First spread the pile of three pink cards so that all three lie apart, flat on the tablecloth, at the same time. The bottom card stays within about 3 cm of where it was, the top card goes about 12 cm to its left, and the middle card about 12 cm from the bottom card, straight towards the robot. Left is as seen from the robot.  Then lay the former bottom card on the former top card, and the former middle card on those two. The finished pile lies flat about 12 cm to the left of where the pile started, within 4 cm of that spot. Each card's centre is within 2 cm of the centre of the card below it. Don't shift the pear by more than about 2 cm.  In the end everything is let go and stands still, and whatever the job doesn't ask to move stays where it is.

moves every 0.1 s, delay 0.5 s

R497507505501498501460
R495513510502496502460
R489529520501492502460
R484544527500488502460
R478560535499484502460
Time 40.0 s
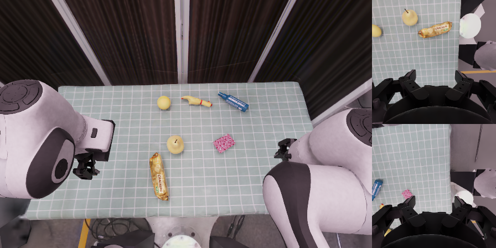C567 R568655278502600498494498400085e558570161 L441654290499600499495498400085e434570173

R475569541498482502465
R474574544497481502474
R473575546496481502483
R474574548496481502492
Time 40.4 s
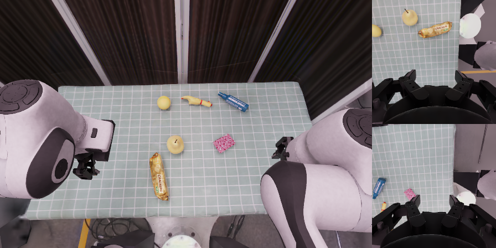C567 R566658283502600502500502400055e559568166 L441654290499600499495498400085e434570173

R474572551497481501500
R473571553497480501500
R473572554497480501500
R475568551497482501500
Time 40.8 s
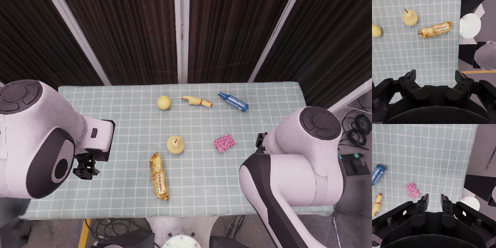C567 R559677294501600502518502402020e560563185 L441654290499600499495498400085e434570173

R477565548498483501500
R482553539498486501500
R486543532499489500500
R491530523499492500500
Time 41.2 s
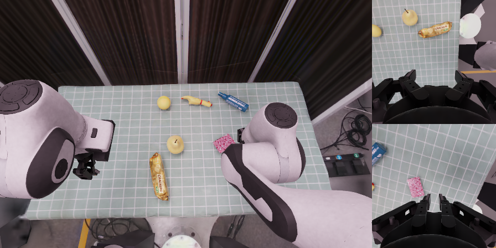C567 R552696307501600502537501407020e559563211 L441654290499600499495498400085e434570173

R494520517500494500500
R497512511500496500500
R498507507500497500500
R498505505
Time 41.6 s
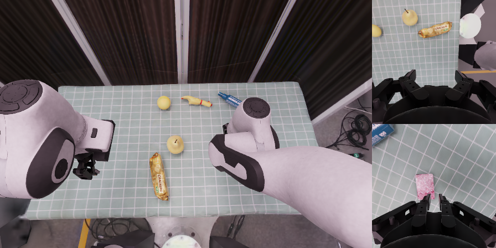C567 R546711317500600500549500413020e557569231 L441654290499600499495498400085e434570173

R499505503
R499505503
R499505502
R499505502
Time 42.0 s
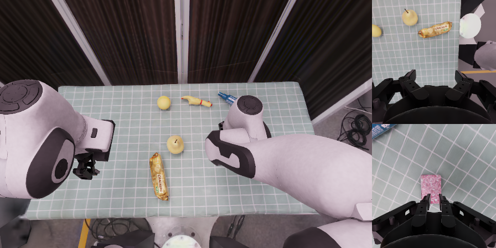C567 R545715321499600500552500414020e557572238 L441654290499600499495498400085e434570173

R500504502
R500503502
hold
hold
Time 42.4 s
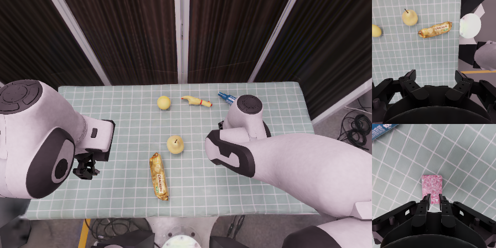C567 R545715321499600500552500415020e557572238 L441654290499600499495498400085e434570173

hold
hold
hold
hold
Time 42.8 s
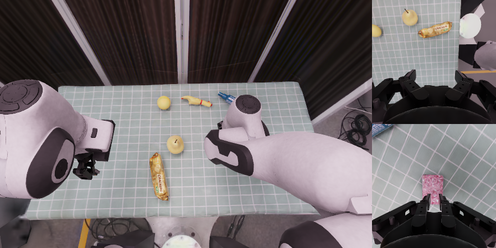C567 R544717321499600499553500415020e557573239 L441654290499600499495498400085e434570173

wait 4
R500504501
R501509503500502499500
R501514505500503500500
R501519507500504500500
R501521506500504500500
R500522505499504499500
R500520504499504499500
R500518504500504499500
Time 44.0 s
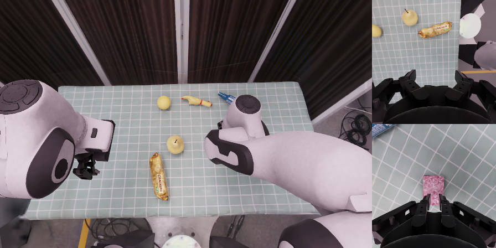C567 R545717322500600500554500416020e557574241 L441654290499600499495498400085e434570173

R500515504500503499500
R500512503500503499500
R501509503
R501509503500503499500
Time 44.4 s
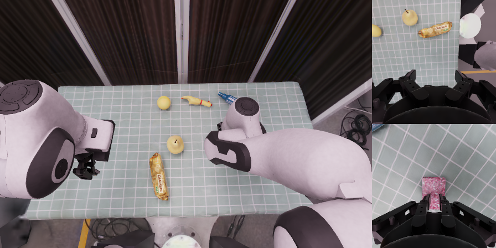C567 R545723322499600499553500415020e557576244 L441654290499600499495498400085e434570173

R497509502500503499500
R492510501500503499500
R482512500499503499500
R471514499
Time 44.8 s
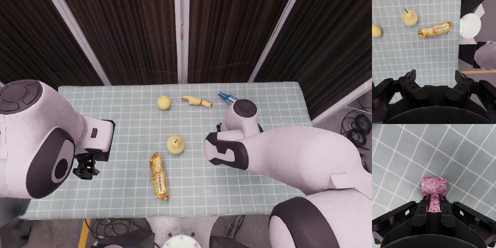C567 R545725323499600500553500415020e556578246 L441654290499600499495498400085e434570173

R460514499
R453514497
R451514496
R451514495498503499500
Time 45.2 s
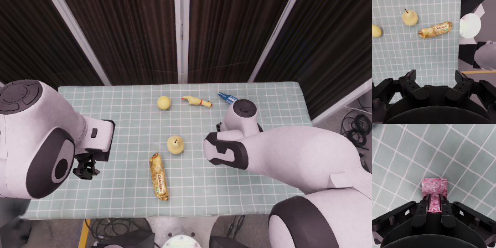C567 R544725324499600500552501415020e555578247 L441654290499600499495498400085e434570173

R456512495498503499500
R460509496498503499500
R470508496498503498500
R477507497497503498500
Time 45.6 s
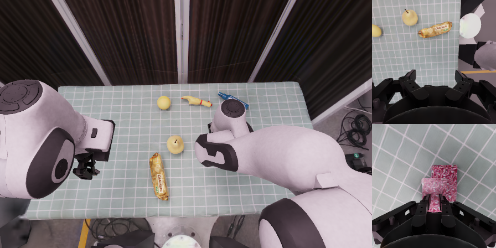C567 R532725324499600501552502415020e552579247 L441654290499600499495498400085e434570173

R487505497497503498500
R494503498497503498500
R500494498498503498500
R502485498498503498500
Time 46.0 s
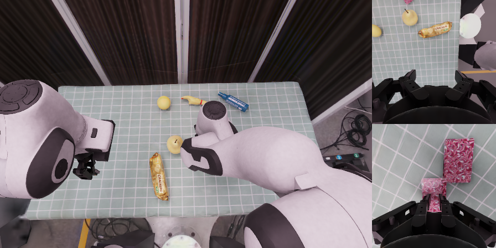C567 R519726323498600502553502415020e547580248 L441654290499600499495498400085e434570173

R504478498498503499500
R505472498498503499500
R505476497498503499500
R503482495498502499500
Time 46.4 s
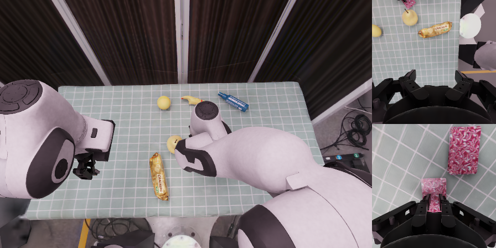C567 R516726323499600501552502415020e546580247 L441654290499600499495498400085e434570173

R502490493498502499500
R501495492498502499500
R501497492498502499500
R501497492498502499500
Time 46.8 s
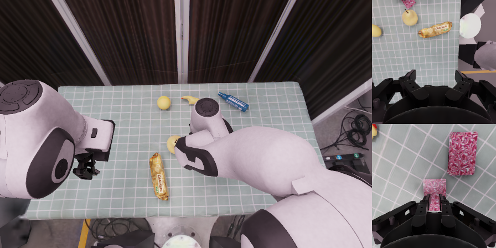C567 R517721324499600501552501415020e547579246 L441654290499600499495498400085e434570173

R500497493
R500497494
R499497496
R499498497
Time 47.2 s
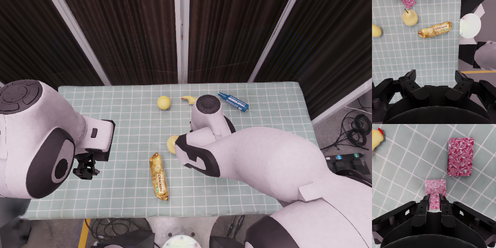C567 R517719324499600501552501414020e547577244 L441654290499600499495498400085e434570173

R499499498
hold
hold
hold
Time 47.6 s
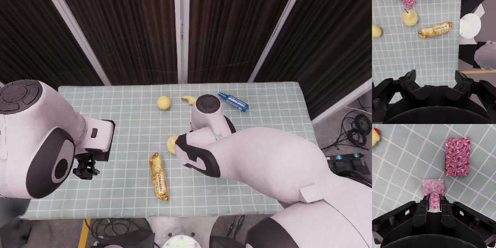C567 R518719323500600500551500414020e547577244 L441654290499600499495498400085e434570173

R501501501
R501501502
hold
hold
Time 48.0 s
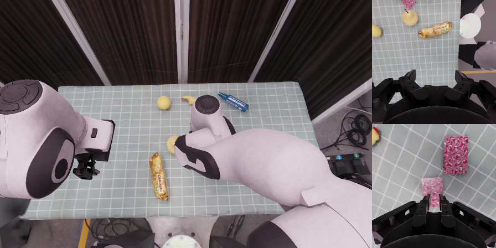C567 R517718322500600500550500414020e547577243 L441654290499600499495498400085e434570173

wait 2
R513498501500499500500
R528496501500498500500
R553496501500496501500
R573496500500493501500
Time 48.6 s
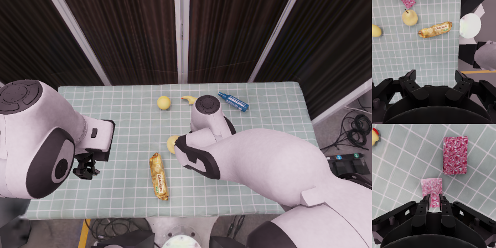C567 R518718322500600500550499414020e547577243 L441654290499600499495498400085e434570173

R574498499500493501500
R565500499500494501500
R537506498501495502500
R514511498501495502500
R500516499502496502500
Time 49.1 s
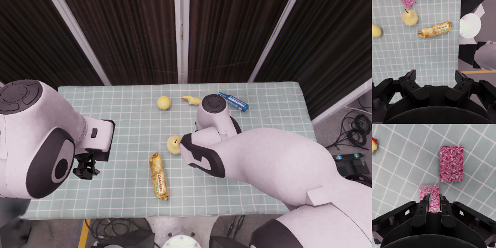C567 R528718323501600499551499414020e550576243 L441654290499600499495498400085e434570173

R496519500501497502500
R496520501501497502500
R496520503501497502500
R496516504501497502500
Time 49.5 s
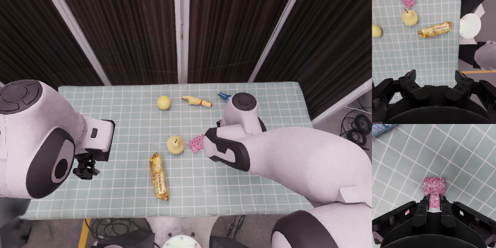C567 R546719323502600498554498416020e556575243 L441654290499600499495498400085e434570173

R497511504501497502500
R497507505501497502500
R497505505501497502500
R497504506502497502500
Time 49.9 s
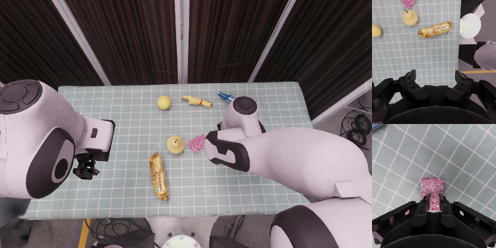C567 R545723322501600498554498416020e556576244 L441654290499600499495498400085e434570173

R497504506502498502500
R497504504
R499504503
R500503502
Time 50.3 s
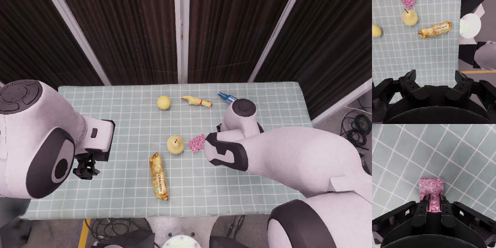C567 R545724322501600498554498416020e556577246 L441654290499600499495498400085e434570173

R501501502
hold
hold
hold
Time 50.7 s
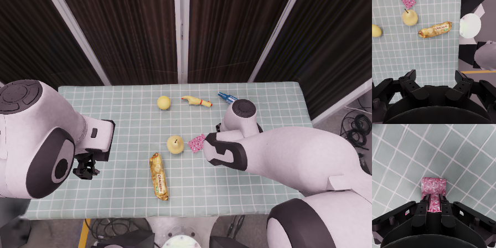C567 R544725323500600500556500417020e556578246 L441654290499600499495498400085e434570173

hold
hold
R500500495
R500500490
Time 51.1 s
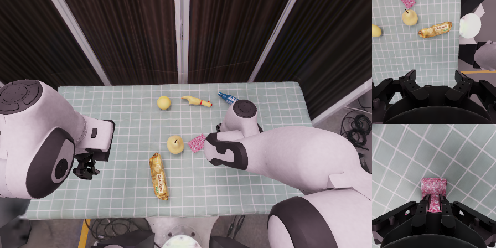C567 R545725323499600500556500417020e556578246 L441654290499600499495498400085e434570173

R500500478
R500500466
R500499453
R500498440
R501498433
R501498429
R501498431
R501498435
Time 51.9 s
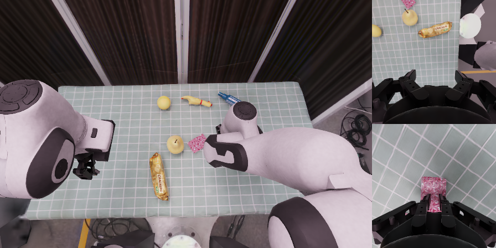C567 R544726320499600501556501417020e556577245 L441654290499600499495498400085e434570173

R500498445
R500498455
R499497467
R499496476
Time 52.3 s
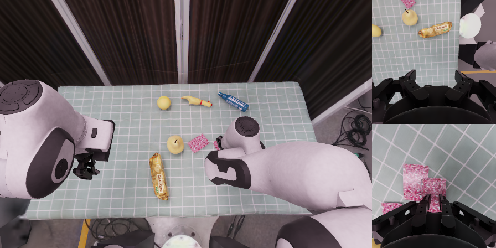C567 R545726306499600501557501418020e556573239 L441654290499600499495498400085e434570173

R499491484
R498485490
R498478493
R498472493
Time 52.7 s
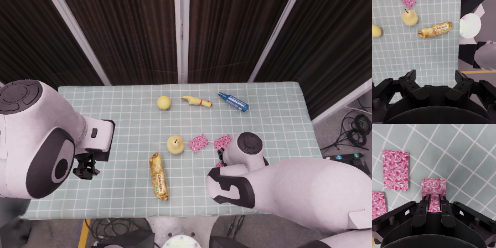C567 R545726296499600500558501418020e557570234 L441654290499600499495498400085e434570173

R499476492
R500481491
R500488489
R500493487
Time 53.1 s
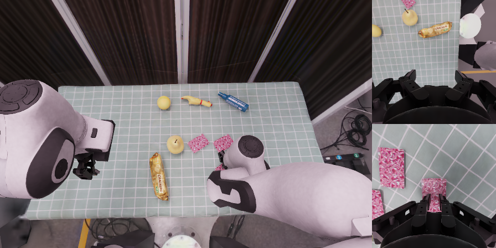C567 R545725295499600500557501418020e557569232 L441654290499600499495498400085e434570173

R500495487
R500496487
R500495489
R500495493
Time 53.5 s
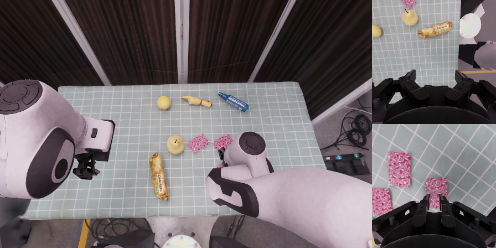C567 R545720296499600501557502418020e557567228 L441654290499600499495498400085e434570173

R499496496
R498498499
hold
R499502501
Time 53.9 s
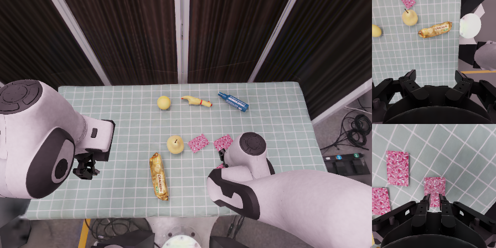C567 R545719294499600500557500418020e557567226 L441654290499600499495498400085e434570173

R500502501
R501502501
R501502501
R501502501
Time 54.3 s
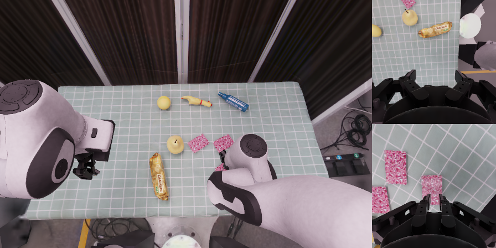C567 R545718293499600500556500417020e557566224 L441654290499600499495498400085e434570173

R501502501
R501502501
R501502501
R501500511499500499540
R501498521499501499540
R501498542500502499540
R501499559500503500539
R501501571500504499530
R501504577499505499522
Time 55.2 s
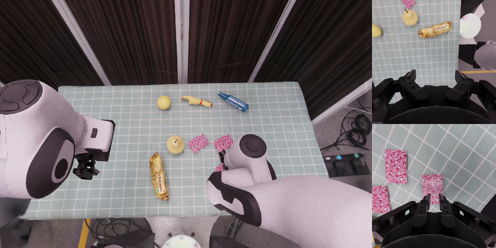C567 R545718292499600500556500417023e557566224 L441654290499600499495498400085e434570173

R502509567499504499513
R502512556499503499505
R502519537
R502523522
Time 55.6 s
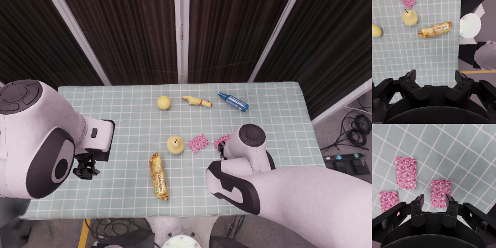C567 R544716304499600500553501415057e557568229 L441654290499600499495498400085e434570173

R502525512
R503524509
R503521510
R502518511
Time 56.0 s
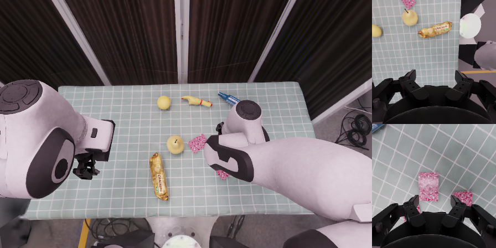C567 R544718320499600500549501413070e556573239 L441654290499600499495498400085e434570173

R502512511
R502506511
R502502511
R502500511
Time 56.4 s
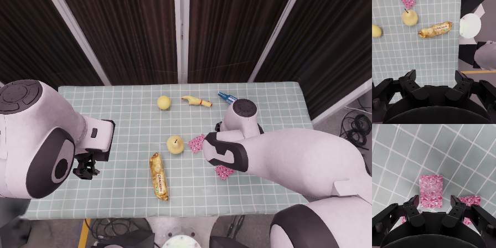C567 R544725320499600497549498413070e556577245 L441654290499600499495498400085e434570173

R502500511
R502500510
R502500508
R501501505
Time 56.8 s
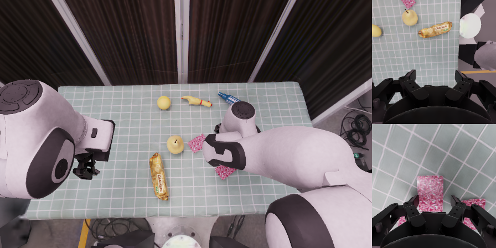C567 R544728321499600497549498413070e556579247 L441654290499600499495498400085e434570173

R500501503
hold
hold
hold
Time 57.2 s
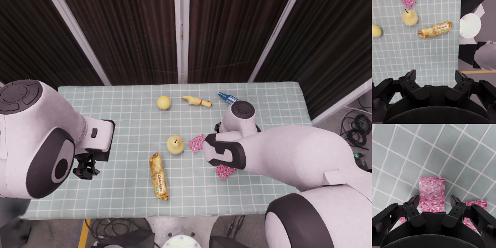C567 R544727323500600499549499413070e556579248 L441654290499600499495498400085e434570173

hold
R500499499500500500484
R500499499500500500484
R500499499500500500487
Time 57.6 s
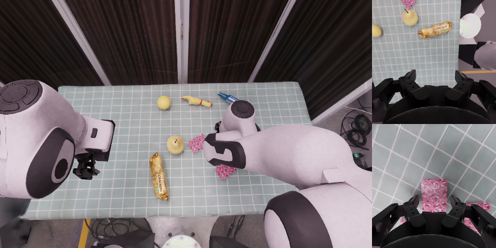C567 R544728323500600500549500413070e556579248 L441654290499600499495498400085e434570173

hold
hold
hold
hold
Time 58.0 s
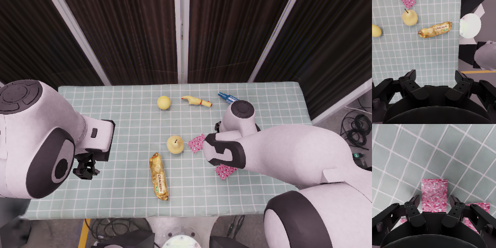C567 R544728323500600499549499413058e556579248 L441654290499600499495498400085e434570173

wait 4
R500487499
R500473499
R491467499
R482463497
R464470495499498500500
R449479494498497500500
R439487493498496500500
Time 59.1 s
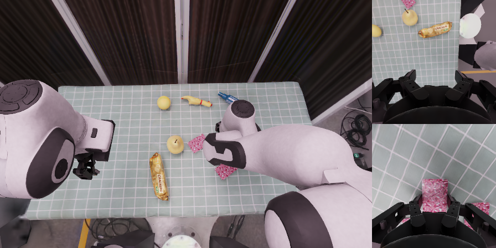C567 R544727324500600500549500413054e555579247 L441654290499600499495498400085e434570173

R436491495498496500500
R447495498498497499500
R460498501498498499500
R478505503498499499500
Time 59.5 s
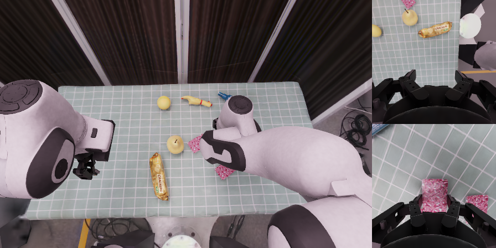C567 R537720325500600502550502414054e554576244 L441654290499600499495498400085e434570173

R492511503
R499515503
R501516504
R501514506
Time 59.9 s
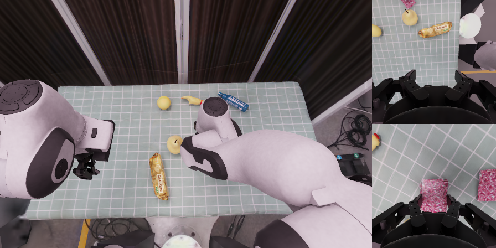C567 R518718322499600502554502416054e549576243 L441654290499600499495498400085e434570173

R501512507
R501507507
R501503507
R500499507
